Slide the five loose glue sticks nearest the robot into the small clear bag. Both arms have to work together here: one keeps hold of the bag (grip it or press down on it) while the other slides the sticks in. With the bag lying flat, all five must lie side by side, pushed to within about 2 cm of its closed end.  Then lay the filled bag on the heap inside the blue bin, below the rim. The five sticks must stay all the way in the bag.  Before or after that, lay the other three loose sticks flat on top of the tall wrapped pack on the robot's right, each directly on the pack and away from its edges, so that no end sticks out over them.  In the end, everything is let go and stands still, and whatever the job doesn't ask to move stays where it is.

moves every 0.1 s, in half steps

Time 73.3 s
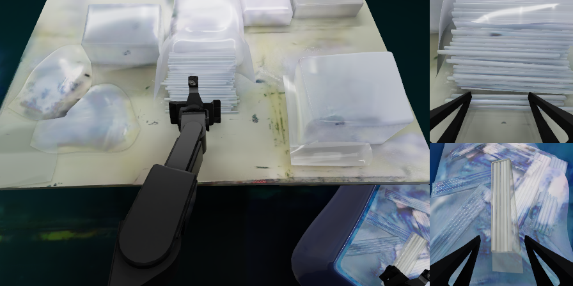C564 R671748241546577544569499428077e639654170 L489663363497568573600500504100e477598259

R502454501 L490536460475502499500
R499454504 L490536460475500499500
R498468506 L491538458475500497500
R500484504 L491538456475500499500
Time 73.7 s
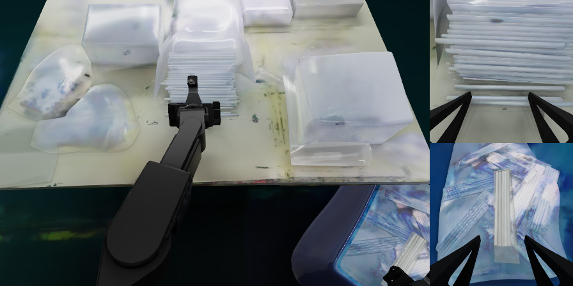C564 R670742241546576545570500428077e641653165 L489664358497577564600500505100e474595259

R506492500 L493516469483502500500
R507494498 L493494484490502498500
R507494498 L492482503507502498500
R507494498 L489472522522500500500
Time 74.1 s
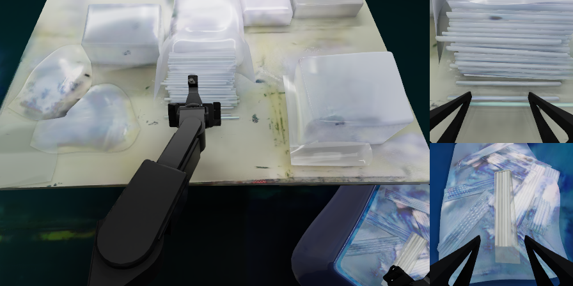C564 R670742241546576545570500428077e641653165 L489662358498577564600500504100e472594259

R507494498 L489482513513500501500
R505498498 L487496501
L488500498
L488502498
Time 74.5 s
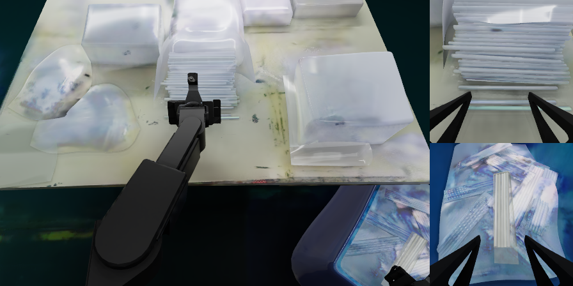C564 R671741241547576545570500428077e641652165 L489660359497575566600500504100e471593259

L488502498
L488502498
L492502499
hold
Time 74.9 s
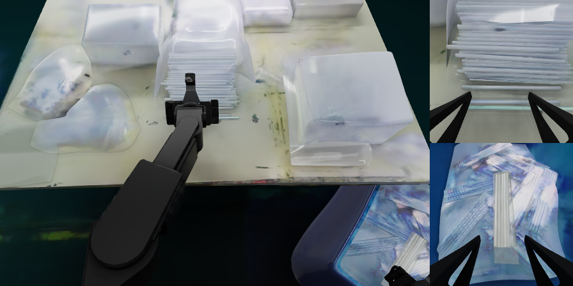C564 R671741241546576545570500428077e641652165 L488660359497575566600500504100e470593259

hold
hold
L493506517519500501500
L484508535538500502500
L482536525530498501500
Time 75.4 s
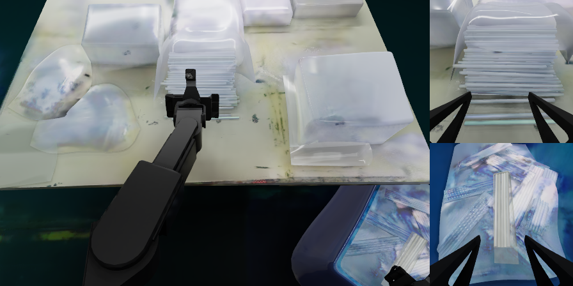C564 R671741241546576545570500428077e641652165 L487656365499560580600500502100e471595259

L476566512517494500500
L492558503506496500500
L508540497
L503524497497498501500
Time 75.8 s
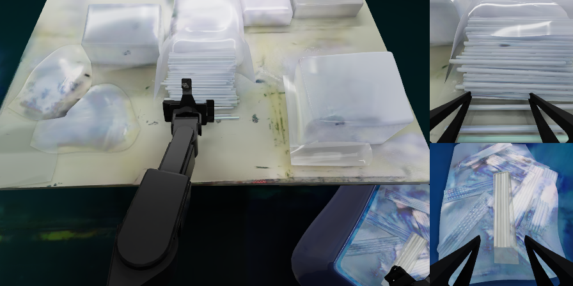C564 R671741241546576545570500428077e641652165 L485663367498555583600500503100e476601258

L498526493496496500500
L503530486492496499500
L509534482486500499500
L512532479484502498500
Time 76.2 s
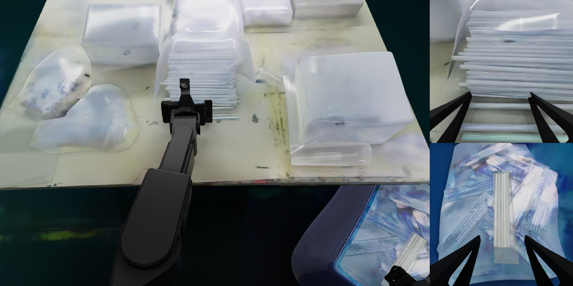C564 R671741241546576545570500428077e641652165 L483664366496559581600501505100e477601259

L510528480484500498500
L516530476482502497500
L513532473480502496500
L515532467476502495500
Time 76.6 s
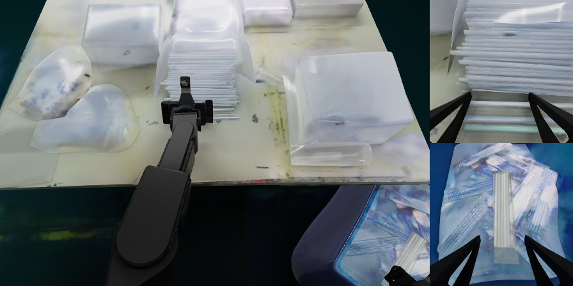C564 R671741241546576545570500428077e641652165 L484664363495567574600501505100e476599259

L515532463475502497500
L515532461475504497500
L513534460474504496500
L512516475482502497500
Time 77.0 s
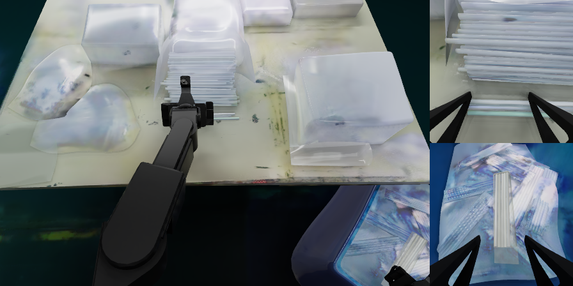C564 R671741241546576545570500428077e641652165 L484664359496577564600501505100e472596259

L511498487490502498500
L510486502503502499500
L506480513511502498500
L504478523522500500500
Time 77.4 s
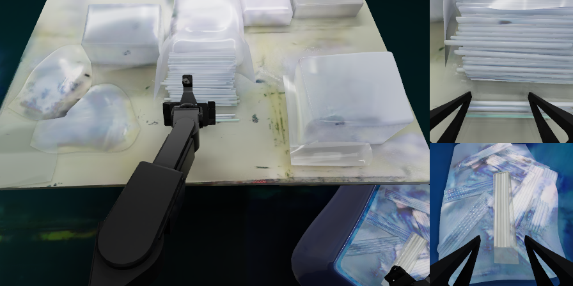C564 R671741241546576545570500428077e641652165 L485662360497574567600501504100e472595259

L497476531530500501500
L500492517515500499500
L498508499
L499508497
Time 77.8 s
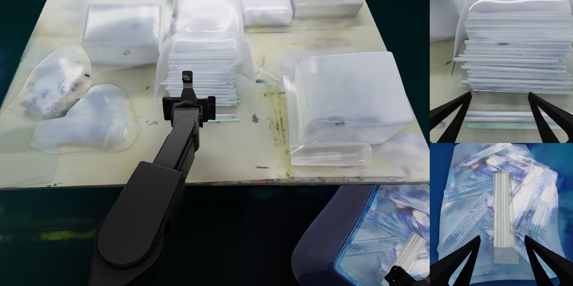C564 R671741241546576545570500428077e641652165 L486659363497567574600501503100e471595259

L501508498
L499510497
L501510496
L501508498
L501508498
L496508499
L499508497
L501508496
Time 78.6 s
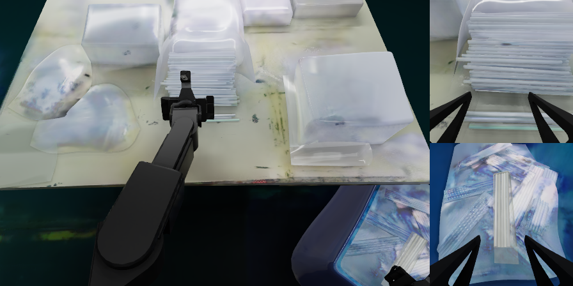C564 R671741241546576545570500428077e641652165 L484659363496567574600501504100e471595259

L503506497
L505502498
L503500499
hold
R498484499 L517510496498502499500
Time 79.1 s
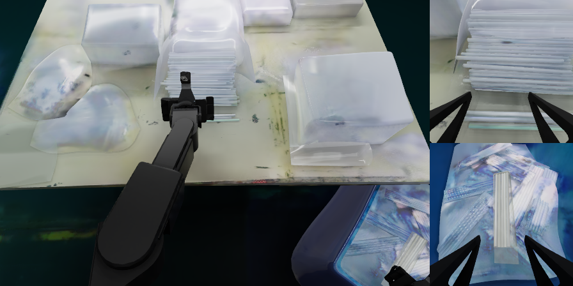C564 R671741241547576545569500428077e642652164 L484660363496567574600501505100e472596259

R494470498 L531520493496502500500
R486444503 L538528491494502500500
R487422510504496500500 L544528491494504500500
R474396518507496498500 L523520496
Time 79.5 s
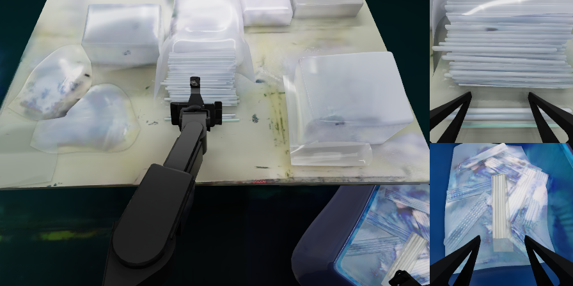C564 R669732237547578541568498426077e644649158 L491664361498570572600500502100e476598259

R462382520507496498500 L502514501
R433378530508476501500 L494512500
R420378533509458499500 L498514499
R410382527507452498500e544442476 L506516496498500499500
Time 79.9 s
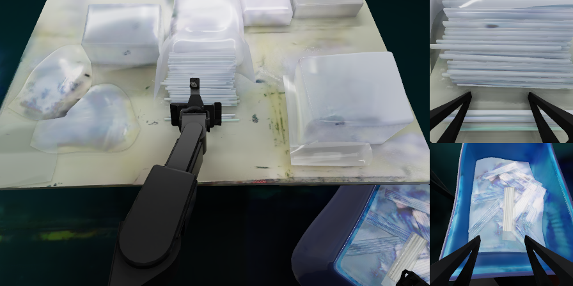C564 R659711240541577549578499437077e651640152 L490665362498569572600500503100e478598259

R394390523504450500500e539446487 L504520489494498500500
R382394523504450501500 L506522479487500499500
R388390523504448500500 L507522471480502501500
R389390526504450500500 L513520462478506500500
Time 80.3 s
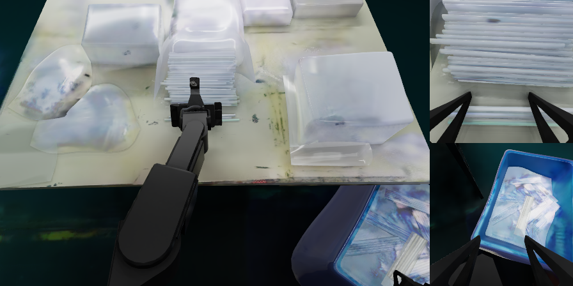C564 R640692242523577559593499464077e659629153 L490665360497574567600500505100e477597259

R388396523502450501500 L510522457478506500500
R381404529504450501500 L513522451473508498500
R387402542506450500500e521480557 L513522451468508498500
R387408553509450504500e510494562 L511522451464506499500
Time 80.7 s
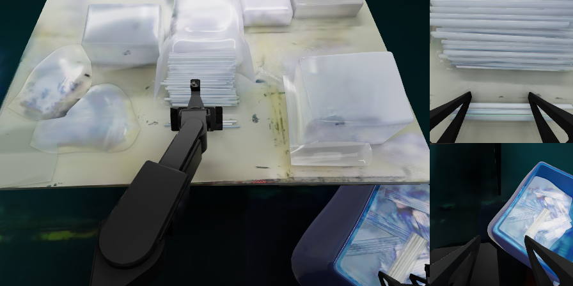C564 R618677246502579561600500496077e664623162 L491666353499585553600500502100e472594259

R395416556511452504500 L510522448461506500500
R404430559510452502500 L508518452470506501500
R406434564512454502500 L504516457474504501500
R409446568510454502500 L506500479483504500500
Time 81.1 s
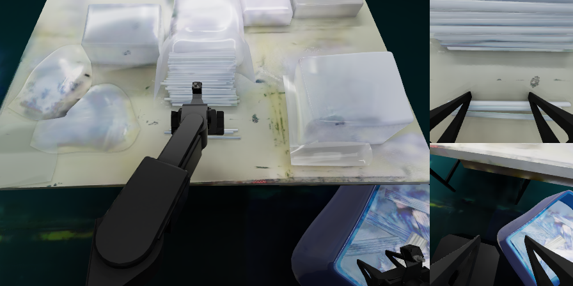C564 R599664256479576562595502531077e664624175 L492666346500593536600500500100e472592259

R408456571507454503500 L502486505494502500500
R411468581507458505500 L498488523514500501500
R412472584507460505500 L498492533533498502500
R414474584505460504500 L506504511519504501500
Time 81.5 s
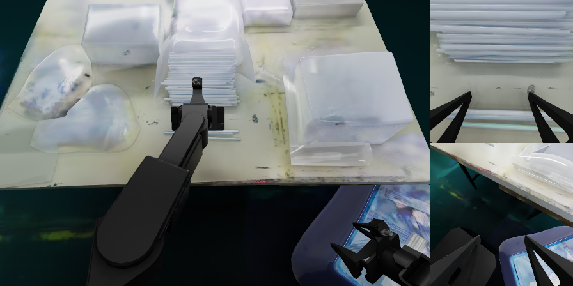C564 R579657269456572554579502561077e659628192 L493664350500588547600500500100e472592259

R413472586505458504500 L501520492
R416472590506460502500 L493520495
R416474590504462501500e434510614 L490514498
R412474588503460503500e427500615 L494518493496500500500
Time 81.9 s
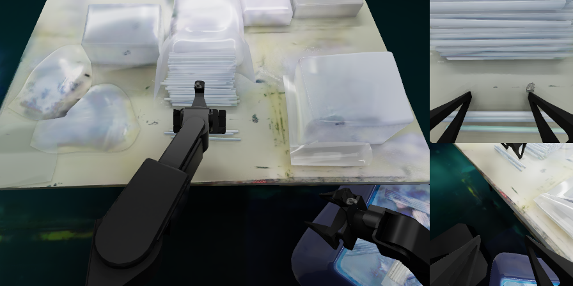C564 R561651283439569539555501584077e648630213 L494666350501588547600499498100e472593259

R409472589502460505500 L492520486491498501500
R429478582502468501500 L490522477484498502500
R441482574502474501500 L493522467478500502500
R456492554500480500500 L496522462475500503500
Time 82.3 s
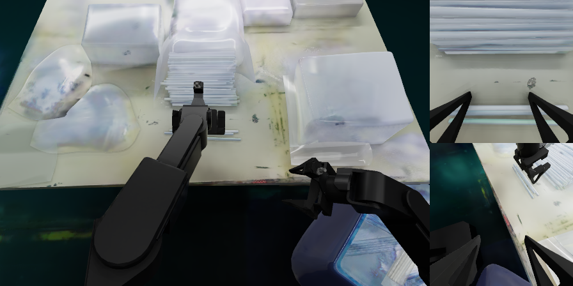C564 R547646295430567524532500595077e636627231 L493666347502592539600499498100e472592259

R466494545500486500500 L497520458473500502500
R482496525500494500500 L500520455473502502500
R493498517 L501518453476502501500
R498498506 L502518451480502503500
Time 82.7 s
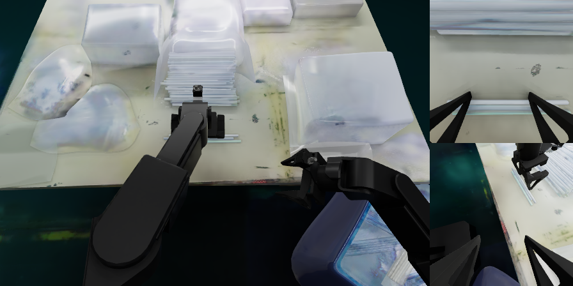C564 R544646299428567521528500596077e632625236 L493666340500597525600500500100e471590259

R498498506 L507516449480506501500
R496498505 L506516446487508501500
R496498505 L506516446493506502500
R497496503 L507516443494508500500
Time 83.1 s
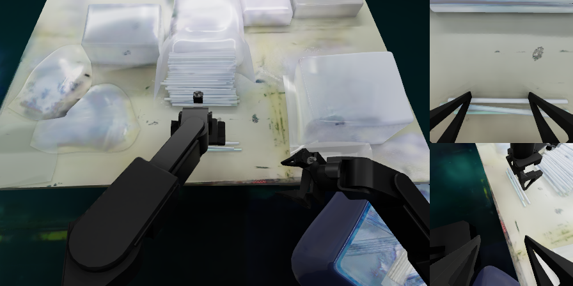C564 R544646299429567520528500596077e632625236 L493665334500598521600500499100e464589258

R497494503 L509516443494508500500
R497496501 L511518444494508500500
L512518442492508499500
L510498463492506499500
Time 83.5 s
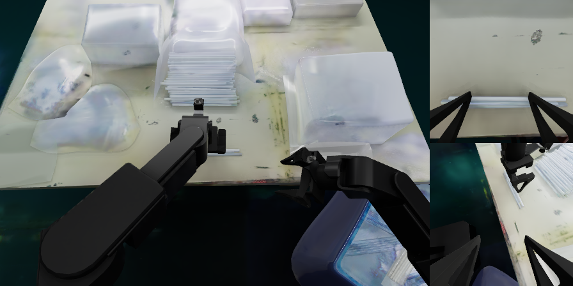C564 R543645299429567520527500596077e631625236 L493665328501598521600500498100e458587257

L500500500500500500500
L500500500500500500500
L491502501
L494502498
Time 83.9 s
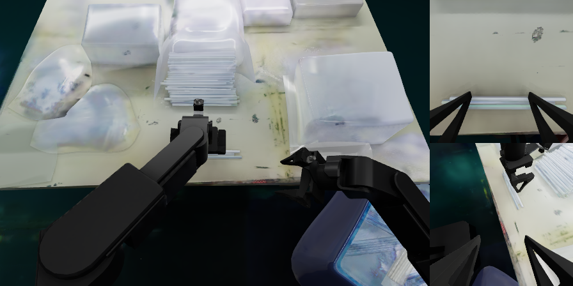C564 R543645299429567520527500596077e631625236 L493665328501598520600500498100e458587257

hold
hold
L489476500
L480448501
L456432476504498500500
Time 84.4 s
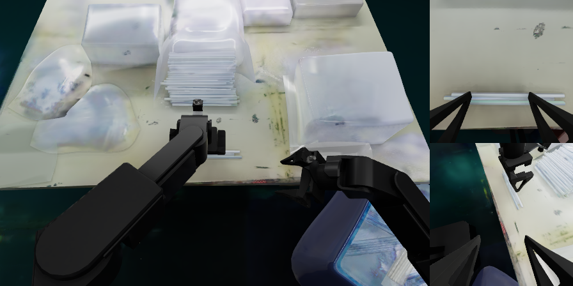C564 R543645299429567520527500596077e631625237 L491662326500598518600500500100e454586255

L429420457511496500500
R469504518500498500500 L420428435509498499500
R441508537500494500500 L432438426509502499500
R421510549503492499500 L442442424513506499500
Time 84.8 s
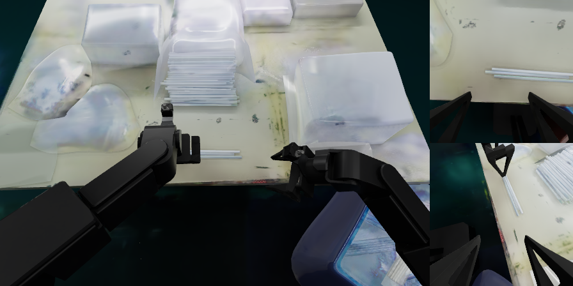C564 R535645303427566519524499597077e624624241 L475651315498597524600501504100e434578245

R427514551501494498500 L428444425517504500500
R437520553500496496500 L408454421523504501500
R438522555500498496500 L400458425530504501500
R435520552499496497500 L414466428525504501500
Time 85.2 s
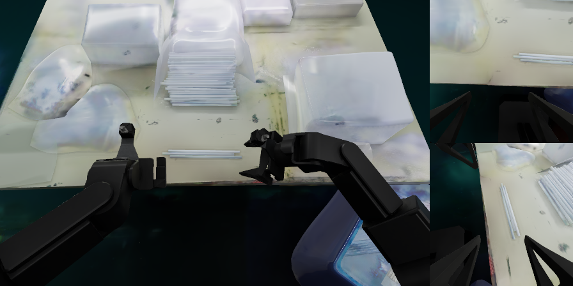C564 R520647313426566516519498598077e608619251 L455645301497592539600501505100e414575228

R437522551498496495500 L433472440521504502500
R450534547498500495500 L457480455515504499500
R459540540 L464482465513504499500
R471554530496502494500 L479486481508502501500
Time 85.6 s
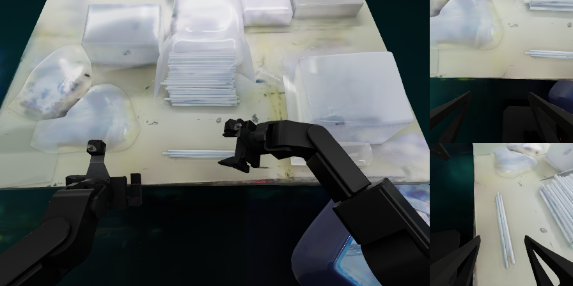C564 R508651320426565514516497599077e592611257 L446642294498588548600500504100e404575214

R476560527496502494500 L494494487
R491540518498504495500 L506498496
R505520508498504495500 L507498498
R512510502 L505498498
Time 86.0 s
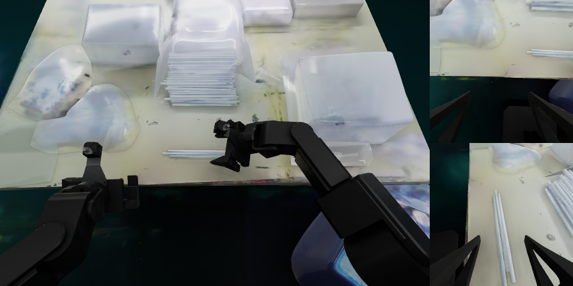C564 R504656322426566513516498599077e584608259 L445641293498587549600500504100e403575213

R512508502 L503498497
R512510502 L505498498
R512510502
R512510502
